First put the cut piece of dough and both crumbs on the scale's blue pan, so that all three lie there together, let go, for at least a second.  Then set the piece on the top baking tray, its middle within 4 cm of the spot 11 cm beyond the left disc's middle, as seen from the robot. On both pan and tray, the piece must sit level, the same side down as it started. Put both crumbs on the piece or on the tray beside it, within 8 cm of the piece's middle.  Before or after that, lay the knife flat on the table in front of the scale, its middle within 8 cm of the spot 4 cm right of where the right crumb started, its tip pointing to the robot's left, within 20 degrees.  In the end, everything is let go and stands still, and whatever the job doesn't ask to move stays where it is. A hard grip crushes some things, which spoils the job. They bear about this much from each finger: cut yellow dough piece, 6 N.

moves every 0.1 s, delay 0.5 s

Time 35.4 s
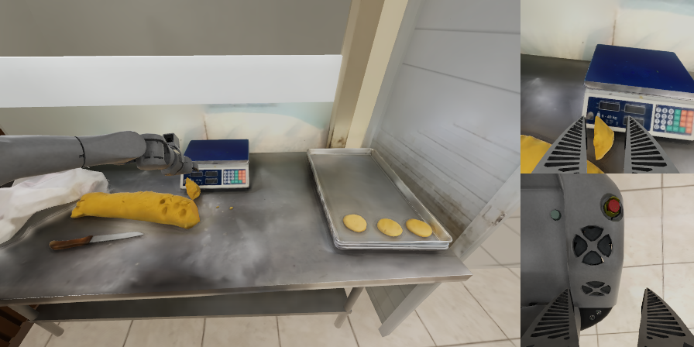C537 R564768230499600498600501500119e553603204 L426631430494568573599494514067e400528301 E500536

L500507499502499501500
L499506499502499501500
L500505500502499502500
L499505499
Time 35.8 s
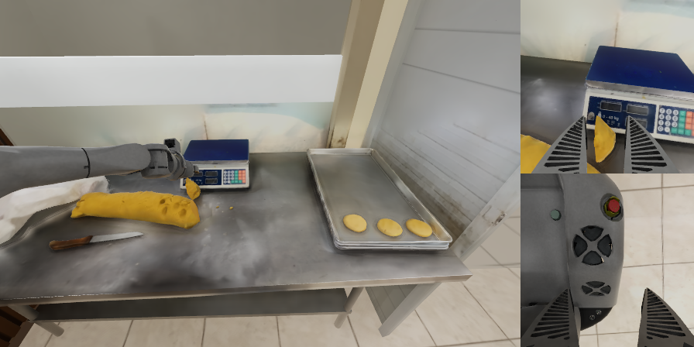C537 R564768230499600498600501500119e553603204 L425633431492565576599494515067e401531301 E500536

L501504499502499501500
L499504500
L500506499
L500504500502500501500
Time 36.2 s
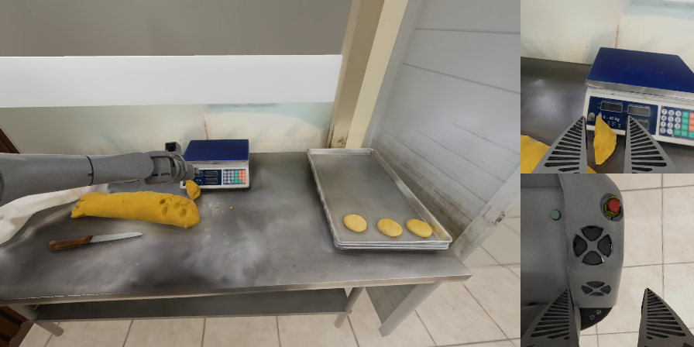C537 R564768230499600498600501500119e553603204 L425635431490562578598495517067e401534301 E500536

L500504500
L500505499502499501500
L500504499
L500505499
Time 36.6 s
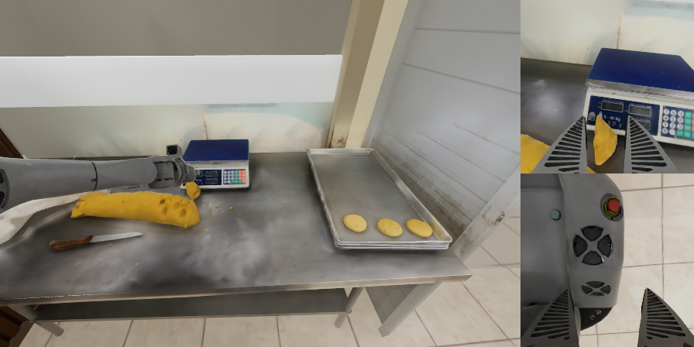C537 R564768230499600498600501500119e553603204 L425636431489561579598495518067e402535302 E500536

L499504500502499501500
L499503500
L499503499
L499502499
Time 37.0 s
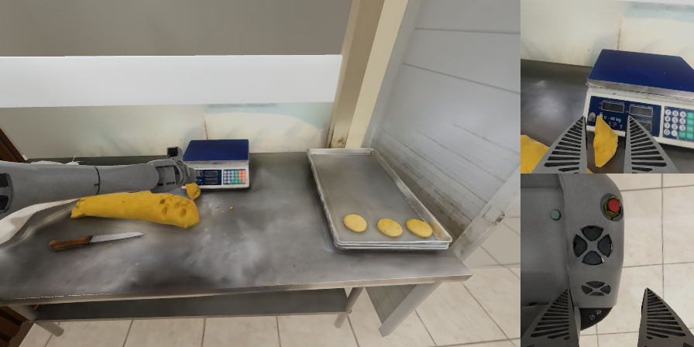C537 R564768230499600498600501500119e553603204 L425637431488559580598496518067e402537302 E500536

hold
hold
hold
hold
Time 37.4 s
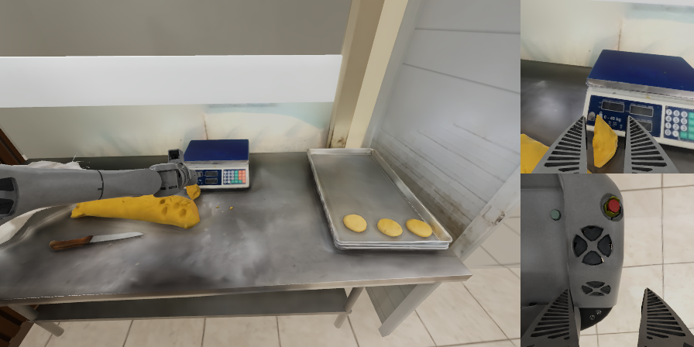C537 R564768230499600498600501500119e553603204 L425638431487557581598496519067e403538302 E500536

hold
L500506500
L500512500
L501516500
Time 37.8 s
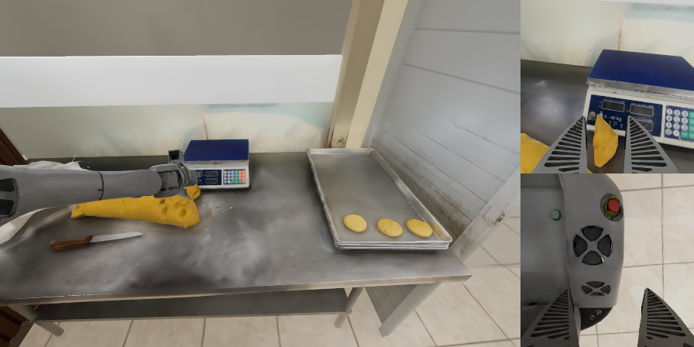C537 R564768230499600498600501500119e553603204 L425638431487557581598496519067e403539302 E500536

L502516500
L502516500
L502510500
L502510500
L502512500
L502516500
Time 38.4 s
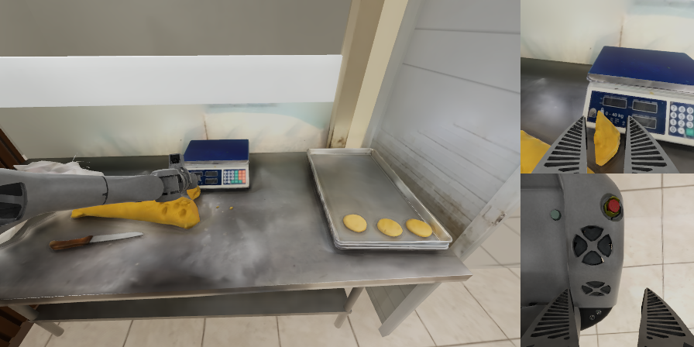C537 R564768230499600498600501500119e553603204 L425643431486557581598496520067e404541303 E500536

L502516500
L502516500
L502511500
L502507500
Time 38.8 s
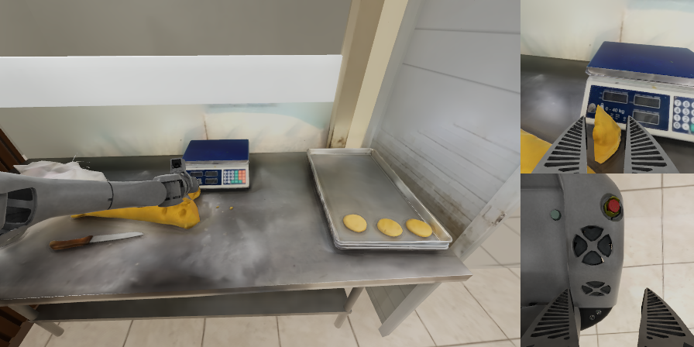C537 R564768230499600498600501500119e553603204 L425647431486557581598496520067e406544304 E500536

L502504500
L502503500500500500478
L501501500500501500478
L501500500500501500489
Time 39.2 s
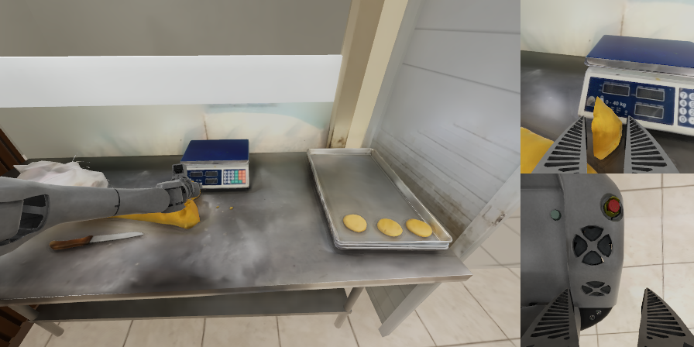C537 R564768230499600498600501500119e553603204 L425653431486557581598496520067e409547305 E500536

hold
hold
hold
L500498500
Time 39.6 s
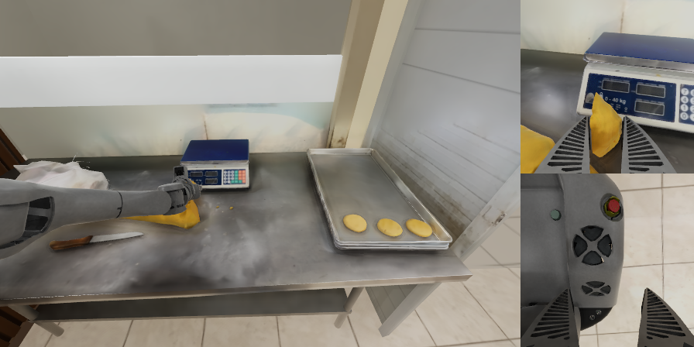C537 R564768230499600498600501500119e553603204 L425655431486557581598496519050e410548305 E500536

L500496500
L500490501
L500485501
L499483501
L499483501
L499483501
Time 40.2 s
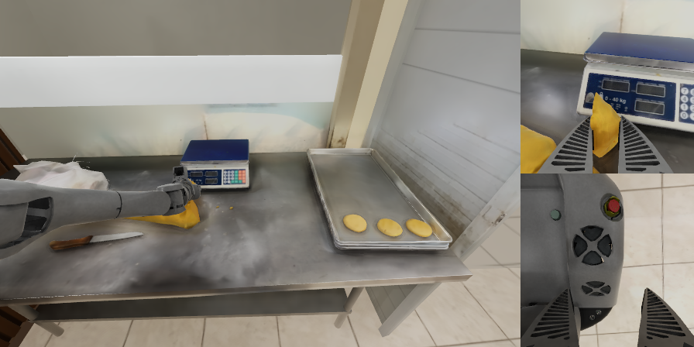C537 R564768230499600498600501500119e553603204 L425655431486557581598496519044e409548305 E500536

L499482501
L499483501
L499489501
L500495501
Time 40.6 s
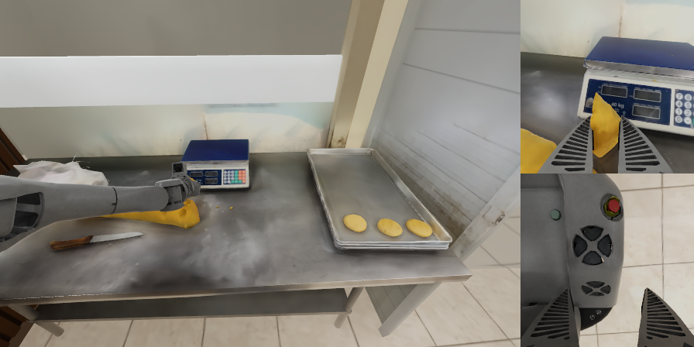C537 R564768230499600498600501500119e553603204 L425649431487557581598496519044e407545304 E500536

hold
hold
hold
hold
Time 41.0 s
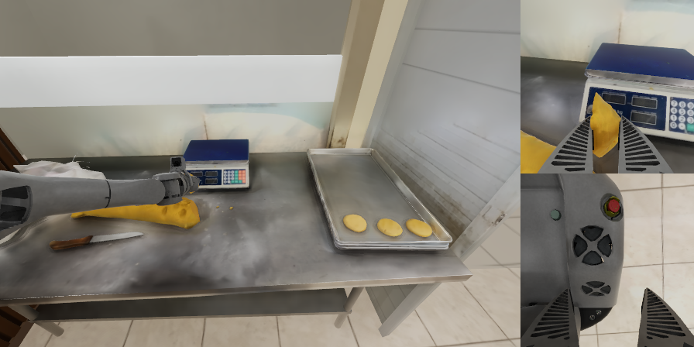C537 R564768230499600498600501500119e553603204 L425645431487557581598497518044e405542303 E500536

hold
hold
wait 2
L499500501e500499500
L495499503498500501500e501495501
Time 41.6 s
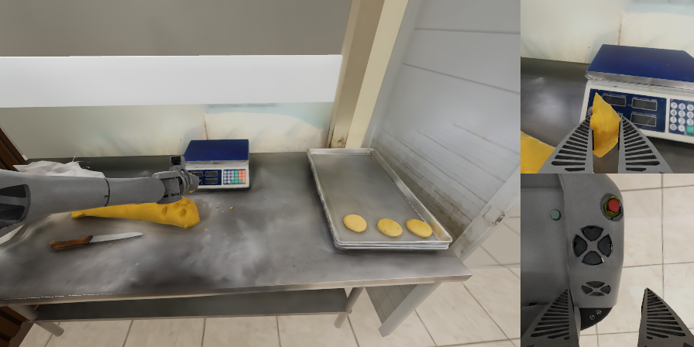C537 R564768230499600498600501500119e553603204 L425644431487557581598497519044e405541303 E500536

L491498505495501502500e501490503
L487495506493502502500e502485503
L484491507491502501500e502481504
L482488506490502501500e503478504
L482484503489503500500e504476504
L484480499488503499500e504474504
L486476494488502497500e504473503
